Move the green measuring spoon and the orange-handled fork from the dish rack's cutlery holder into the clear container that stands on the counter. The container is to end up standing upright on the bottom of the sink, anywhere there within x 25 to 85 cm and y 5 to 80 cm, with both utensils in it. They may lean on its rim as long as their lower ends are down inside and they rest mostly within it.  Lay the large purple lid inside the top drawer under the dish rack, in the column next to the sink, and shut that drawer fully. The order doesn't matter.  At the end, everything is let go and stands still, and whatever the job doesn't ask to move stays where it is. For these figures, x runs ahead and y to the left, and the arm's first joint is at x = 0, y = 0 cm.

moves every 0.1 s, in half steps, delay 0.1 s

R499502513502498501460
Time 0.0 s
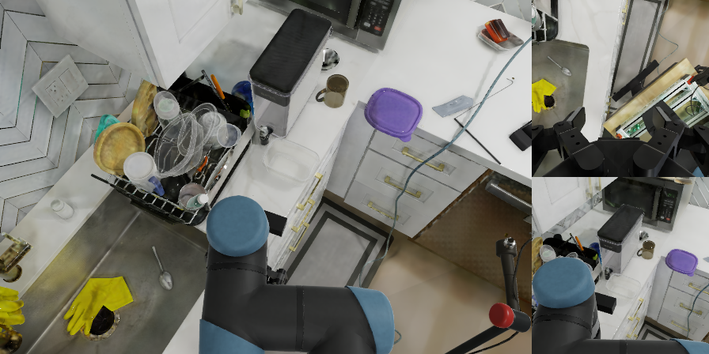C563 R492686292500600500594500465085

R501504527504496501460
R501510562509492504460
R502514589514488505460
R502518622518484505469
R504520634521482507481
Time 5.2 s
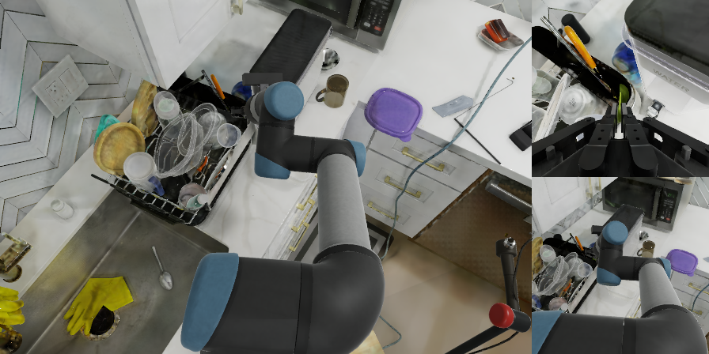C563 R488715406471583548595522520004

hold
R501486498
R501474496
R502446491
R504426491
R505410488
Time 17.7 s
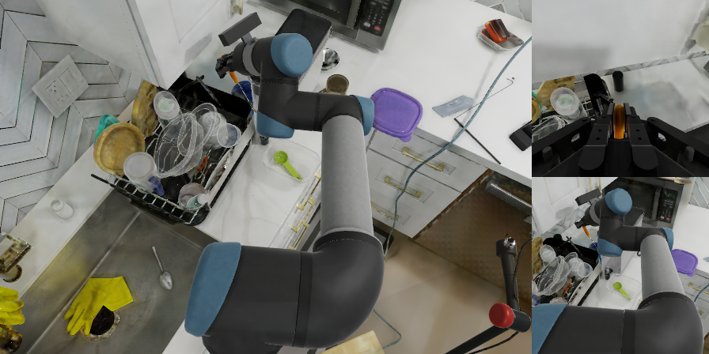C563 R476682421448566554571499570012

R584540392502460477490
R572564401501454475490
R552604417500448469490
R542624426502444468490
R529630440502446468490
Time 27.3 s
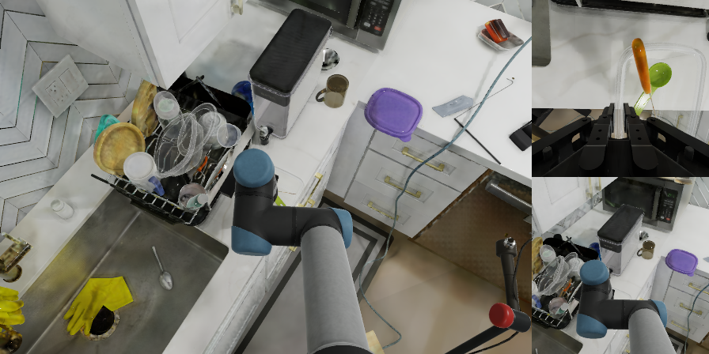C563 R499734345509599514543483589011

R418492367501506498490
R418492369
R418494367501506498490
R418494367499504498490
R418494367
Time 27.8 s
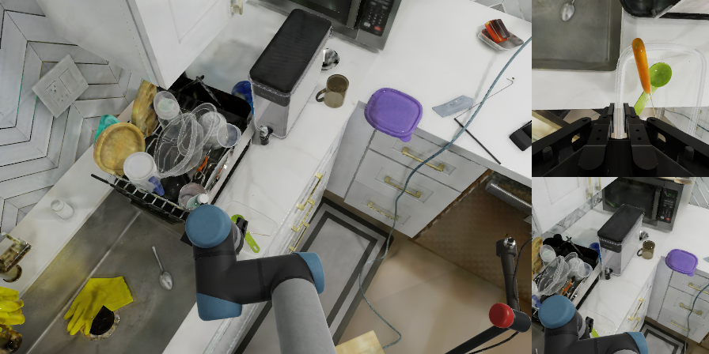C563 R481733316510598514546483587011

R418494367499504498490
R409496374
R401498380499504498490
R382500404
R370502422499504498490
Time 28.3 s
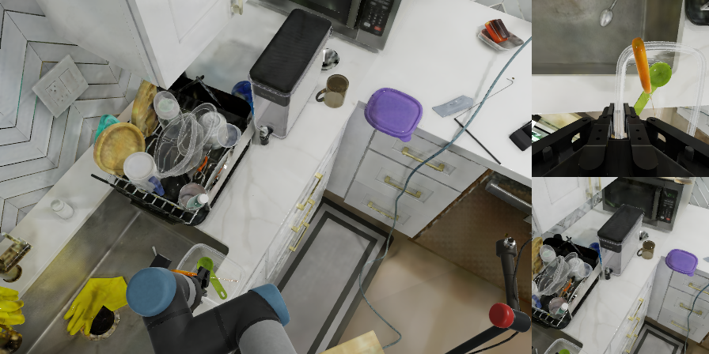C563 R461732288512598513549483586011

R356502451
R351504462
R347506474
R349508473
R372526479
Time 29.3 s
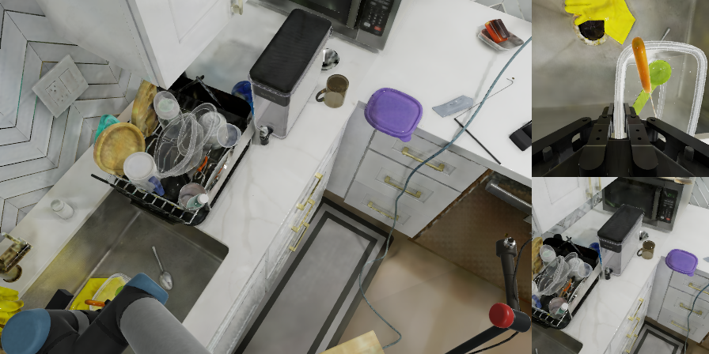C563 R410749275513598512550483585011

R494644500
R496630499
R495592497
R497564497
R497528497
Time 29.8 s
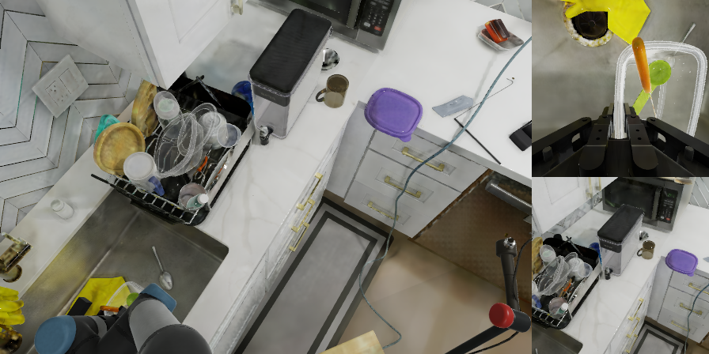C563 R408777275513598512550483585011

R499512498
hold
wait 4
R498510499
R498522499
R499554498
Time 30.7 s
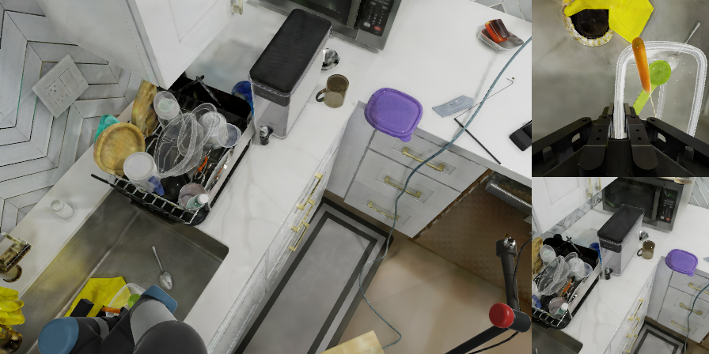C563 R408780275513598512550483585011

R499576498
R499598498500498500490
R499600496
R499586498
R499568498
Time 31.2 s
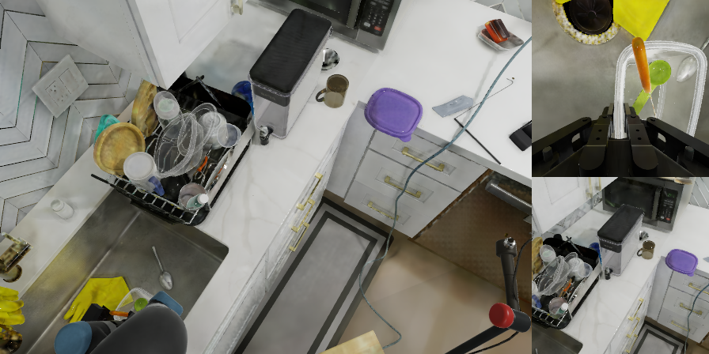C563 R408798275513598513549483585011

R500546500
R500536500
R498522501
R498516501
R498508501
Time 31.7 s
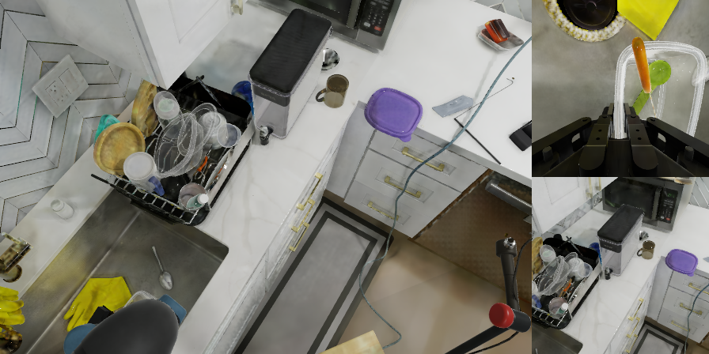C563 R408807275513598513549483585011

R500504500
hold
hold
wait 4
R502502499500500500533
R502502499500500500533
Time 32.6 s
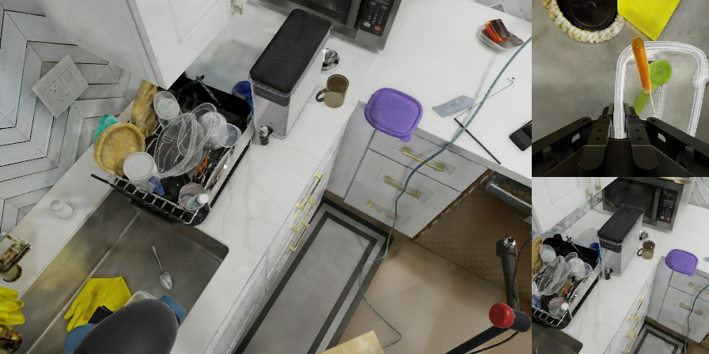C563 R408807275512598513549483585011

R501502498500500500533
R499502498500500500524
R499488498500500500513
R499474496
R495434491
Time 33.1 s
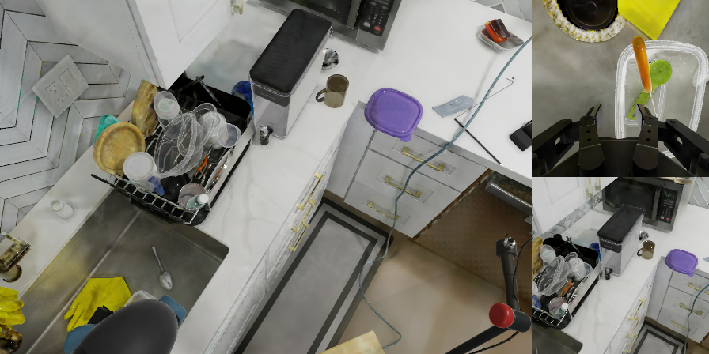C563 R408806275512598513549483585044

R492404488
R499368488501504502500
R506356490501506504500
R517346493500510506500
R519348495500510506500
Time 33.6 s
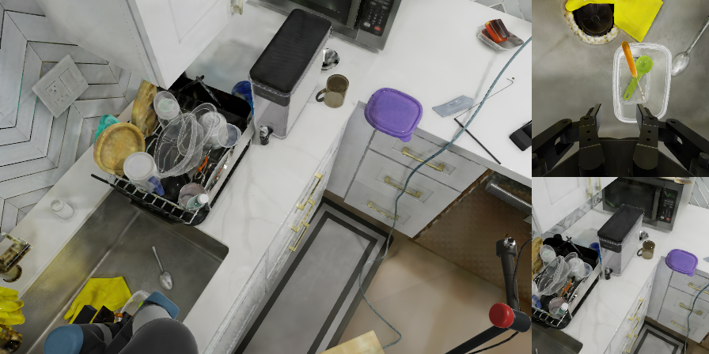C563 R408782272512599512551483584044

R529352500498514509500
R535358505498514509500
R556382522497518511500
R571404532497520513500
R599444551497526518500
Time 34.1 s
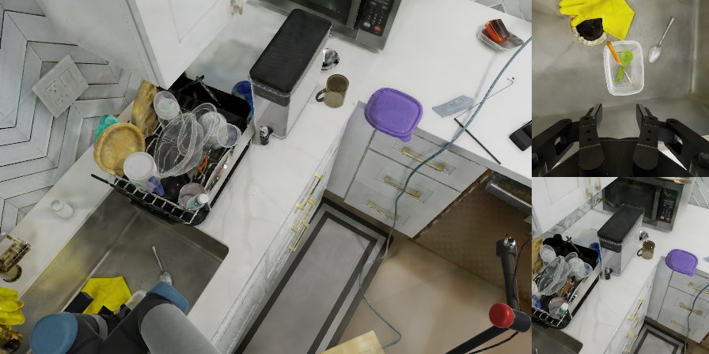C563 R416752274506599510561488578044

R613466562497530519500
R627492575497532519500
R627498577497532519500
R630504578498532521500
R630504578496532522500
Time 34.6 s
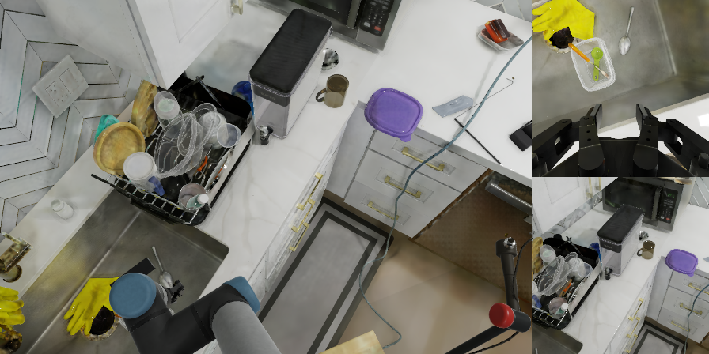C563 R442747288494600507578501562044

R630504578496532522500
R630504578495532520500
R627504577497532519500
R627506577497532519500
R629506576497530519500
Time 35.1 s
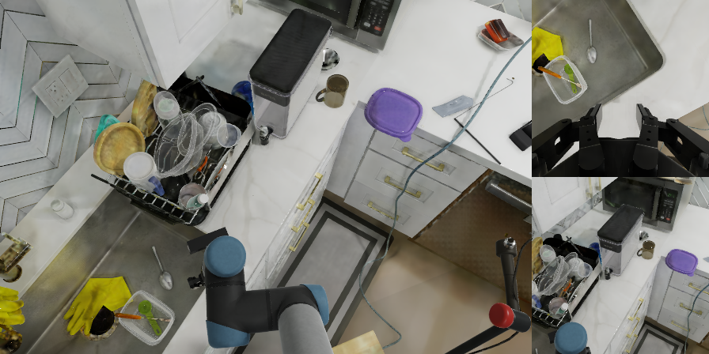C563 R470748306479598507590516541044

R631506576497530519500
R629506576497532519500
R630506578495532520500
R630506578495532520500
R630506580495530520500
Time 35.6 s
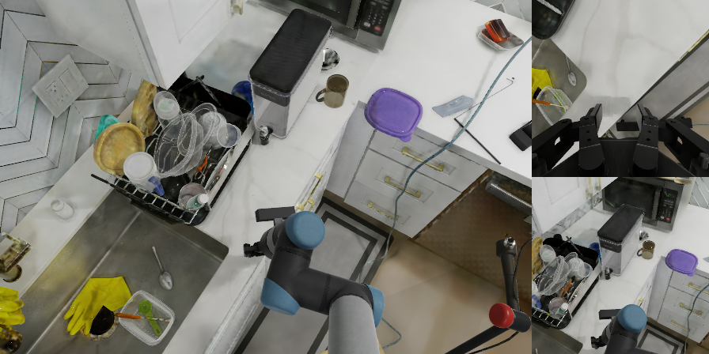C563 R499750323466594511593531518044

R628508579498532521500
R628510581496532522500
R623522584496534522500
R618534588495534520500
R600558593496534522500
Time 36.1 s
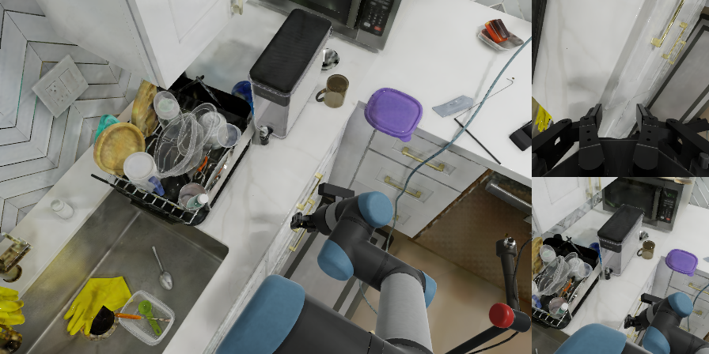C563 R527753341455588517588547493044

R589572596496534522500
R568594597496534522500
R555602595495534520500
R542602586497530518500
R536594577496526516500
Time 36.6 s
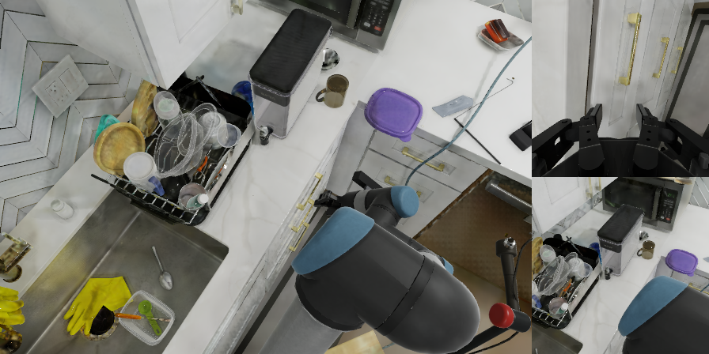C563 R543771362447580527575560470044

R526566555499518511500
R518546536498512509500
R509518516501506504500
R507508509
hold
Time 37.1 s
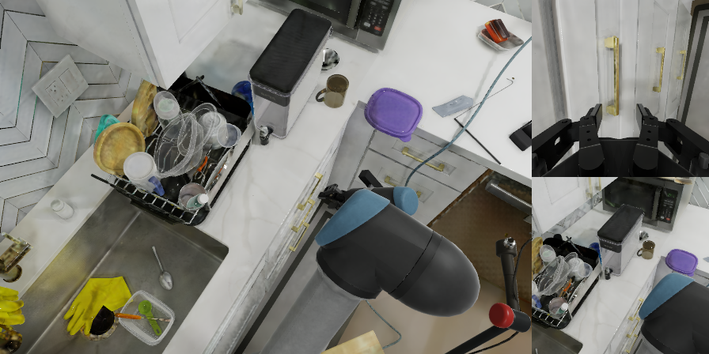C563 R547784372444577533566564461044

hold
hold
R497508503
R491516507
R477540515
R467556522
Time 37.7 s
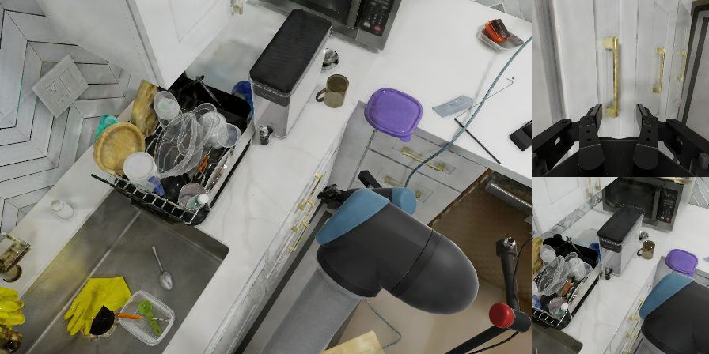C563 R547785373445577533566564461044

R459566524498500501500
R461562523
R471548516
R480536512
R489520505
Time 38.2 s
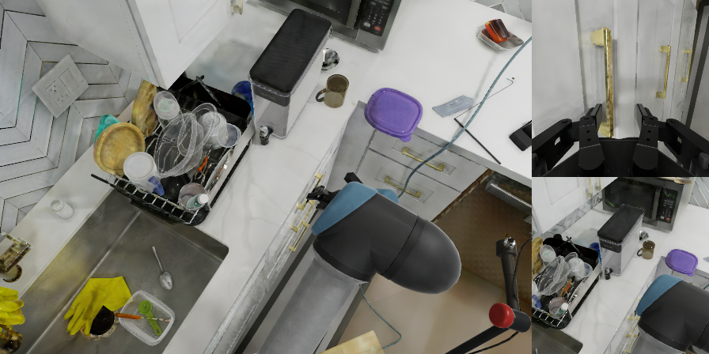C563 R540798377445577532566564460044

R491516505
R494510502
R498510501
R505508496
R513508494
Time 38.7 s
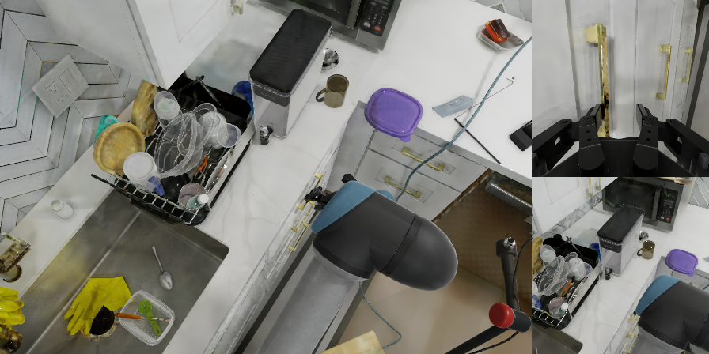C563 R539801377445577532566564461044

R529506484
R539506477
R558504463
R569504458
R576504452
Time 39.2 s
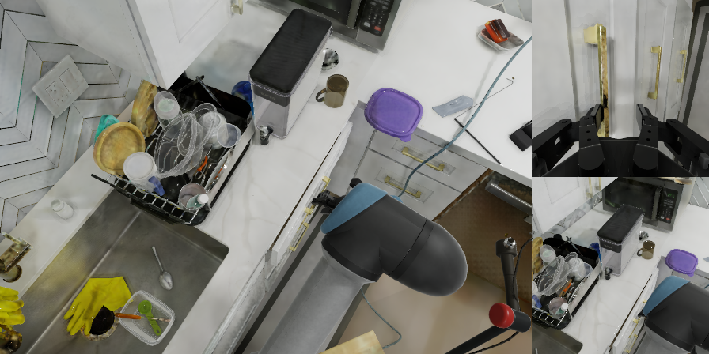C563 R546801373444576533566565461044

R575504455
R564502460
R553502467
R533500476
R524500483
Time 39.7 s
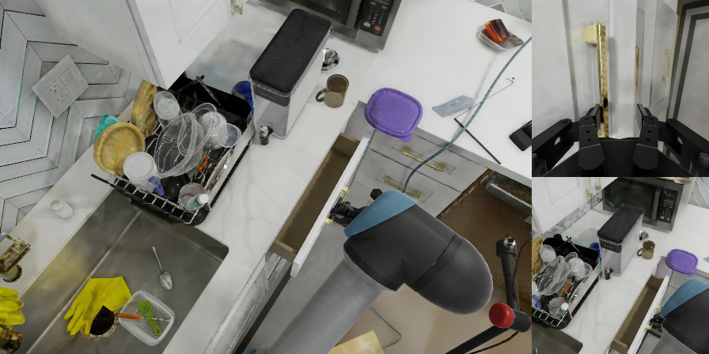C563 R560802365444576533566565461044

R516486489
R516472491
R516446489495500491500
R517430487492500486500
R511414487483500469500
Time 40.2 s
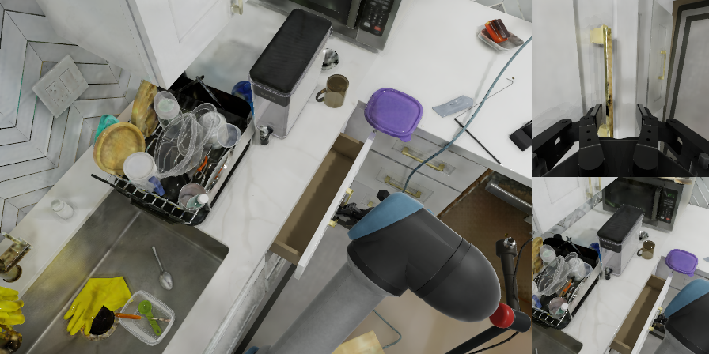C563 R564797363446578531567562460044

R503408489476500459500
R497398490469500448500
R497390490469500446500
R491408496473498454500
R484428502479498460500
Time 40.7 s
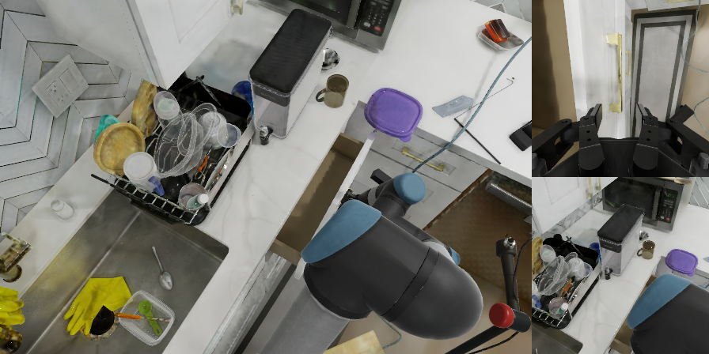C563 R565776360476596514582528451044

R460464521484500471500
R441482533487500477500
R442498537491500484500
R456500527495498489500
R477500515
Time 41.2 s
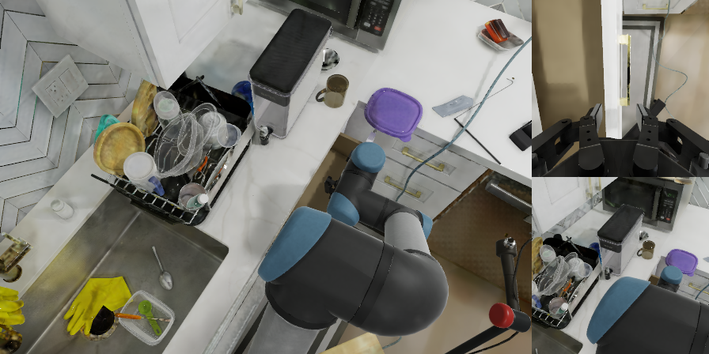C563 R556770365496600502586505449044

R487500506
hold
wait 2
R499516498498500499500
R501532498
R503554497497500497500
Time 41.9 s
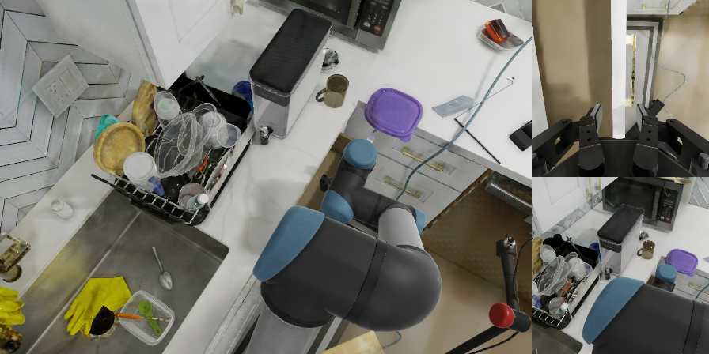C563 R554771366498600501586503449044

R503566497496500495500
R508554492
R511532489
R527508484
R537504477
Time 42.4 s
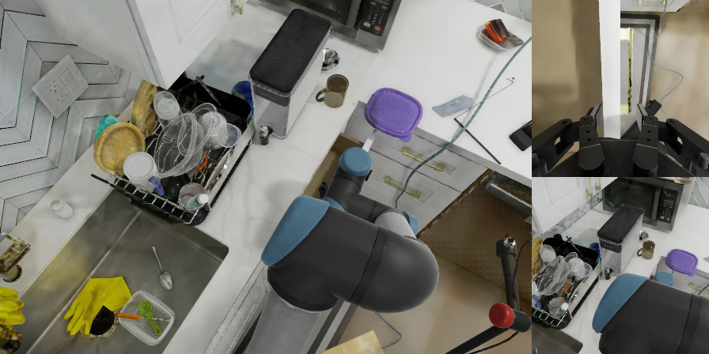C563 R555781364500600499586500449044

R557500466
R571498458
R589498446
R596496442
R596496442
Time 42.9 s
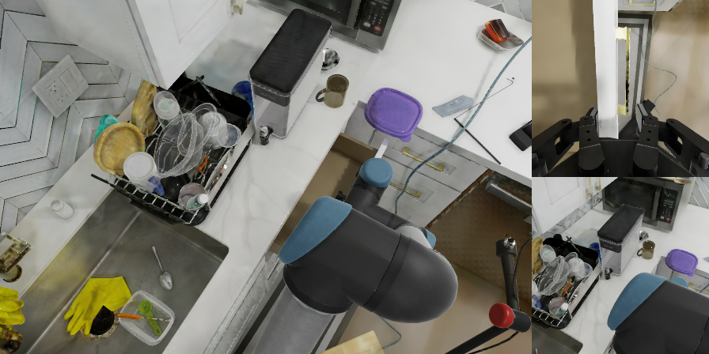C563 R569782356500600499586500450044

R591494446
R575494456
R563494464
R541496476
R530496481
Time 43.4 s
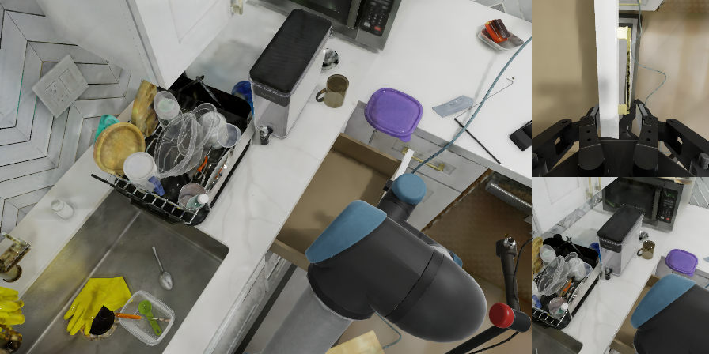C563 R586781346500600499586500449044

R516496491
R509494495
R504494499
R504494499
R504496499
R504496499
R504496499
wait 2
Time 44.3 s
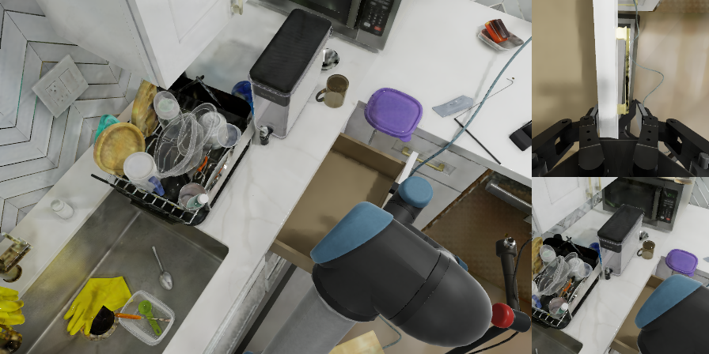C563 R588781345500600499586500449044

hold
R498486501
R496470501
R494440508504504501500
R490422515506508500500
R488430530515520502500
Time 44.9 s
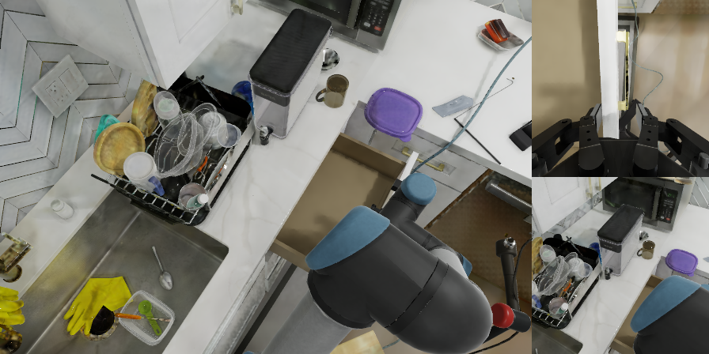C563 R588774345500600500585500448044

R487452543520528505500
R488470563531542508500
R489470574536550511500
R491472581542558511500
R489472582542558511500
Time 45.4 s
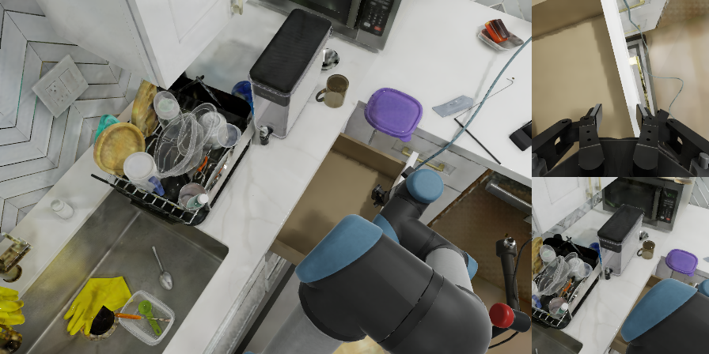C563 R586763358499598521567517428044

R489476582542558511500
R487476580541558514500
R487478580541558514500
R485478581541558514500
R485480581541556512500
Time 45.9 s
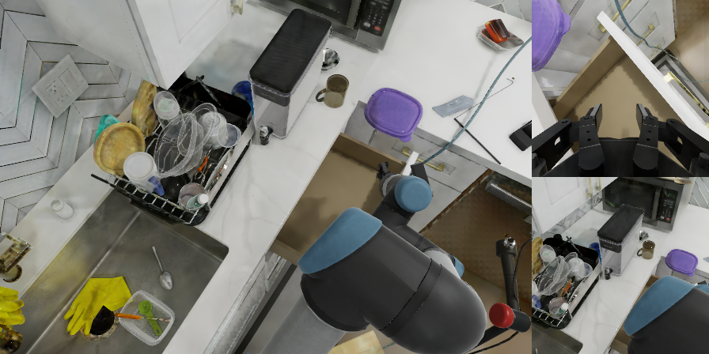C563 R585756376508585551527548416044

R487480580541556512500
R487478580541556512500
R487478582541558512500
R488480576538554510500
R490482569536548511500
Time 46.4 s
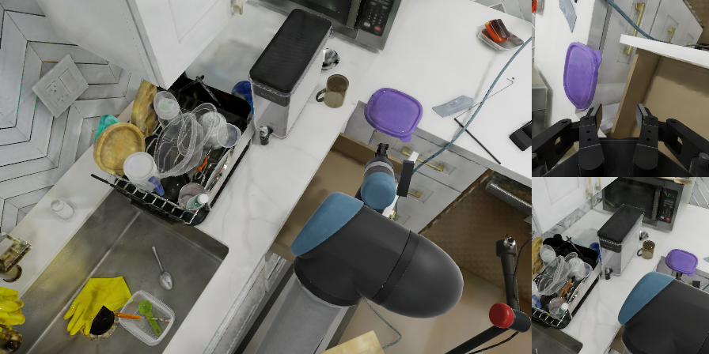C563 R584750394530567568487573433044

R491488548525534508500
R491494536516522506500
R492502517507510502500
R492506510
R493508504
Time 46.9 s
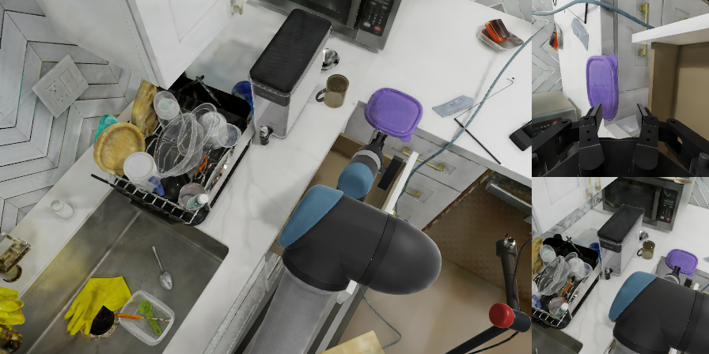C563 R584746402543557570470582451044

R493508504
R492508502
R494508502
R494506502
R498504501
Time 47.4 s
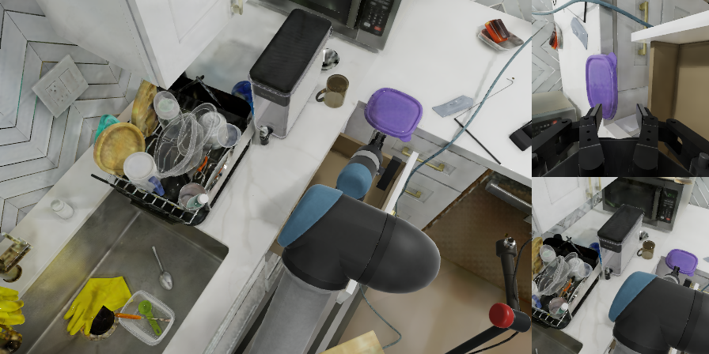C563 R583747402542557570470582451044

hold
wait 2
R505508511503498497500
R510518520509498493500
R523542546520498488500
R534558563529500484500
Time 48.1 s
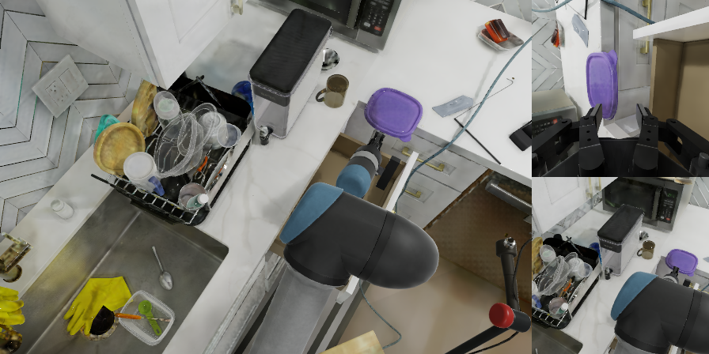C563 R584749405543554573473584454044

R542558576527500484500
R544544575520500488500
R539524566509500493500
R536514556
R528506542
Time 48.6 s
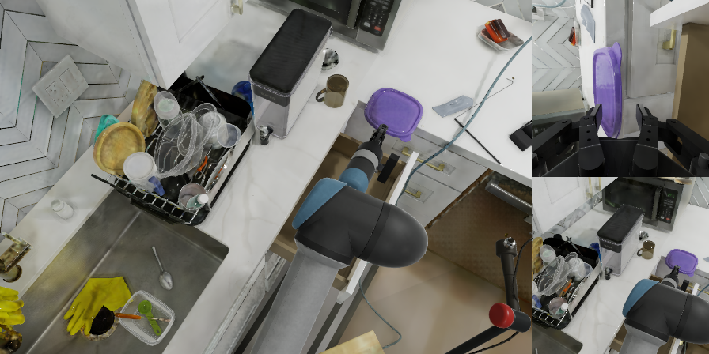C563 R592759421547538580481593467044

R524506535
R515506519
R508504506
R503502497
hold
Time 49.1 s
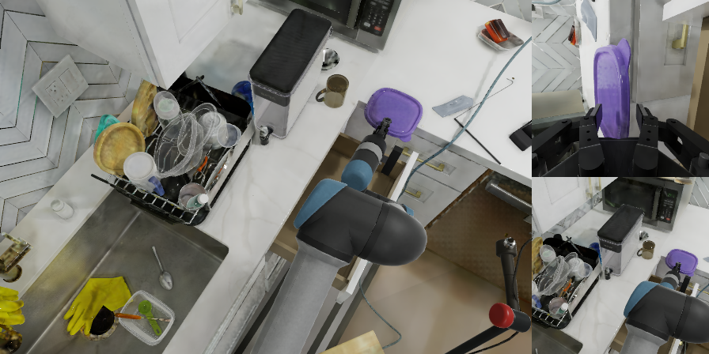C563 R595760426547538580481593467044

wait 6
R500498500500500500460
R501498502500500500460
R501498502500500500460
R501496502500500500470
R500496500500500500484
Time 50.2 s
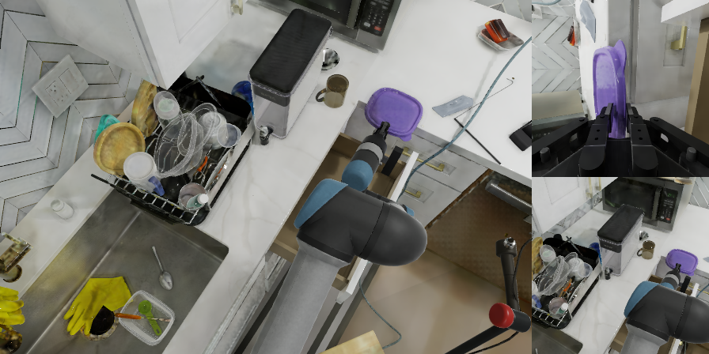C563 R596760426547538580481593467015

R500498500500500500487
R500502500498500501488
R500502500499500502488
R499490498
R497478497
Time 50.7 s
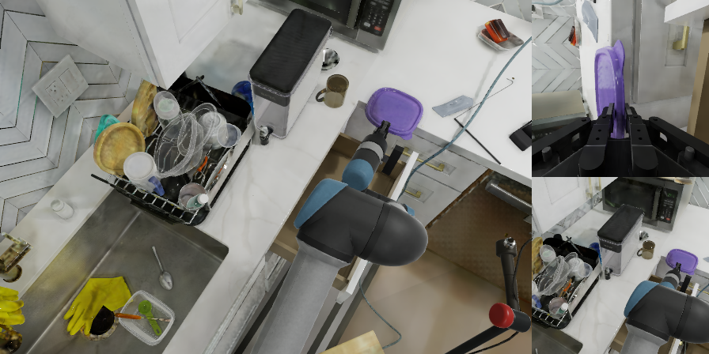C563 R596759426547538580481593467012

R496452495
R496434493500500500490
R489420482498500501491
R482418474496500501491
R468438451491500505491
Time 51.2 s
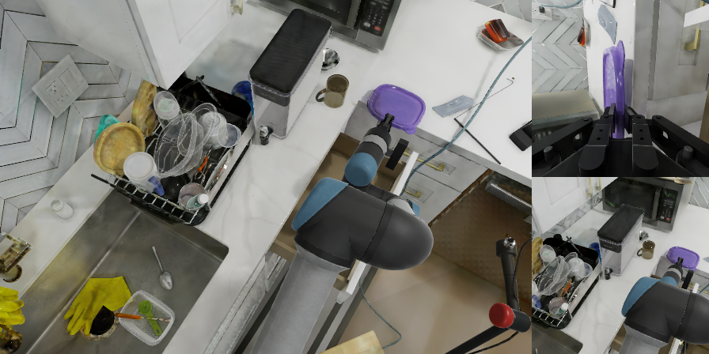C563 R595746424547538580481592467009

R457458435489500507491
R437490407484500511491
R427504392480500512491
R424540388473500516491
R430560397471500516491
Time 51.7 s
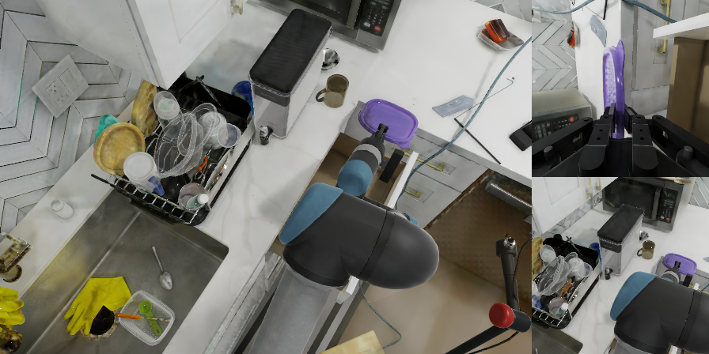C563 R583741405544551574474586456009

R445584420472500518491
R455588436473500516491
R472570460480500512491
R480550474486500508491
R489524489493498504491
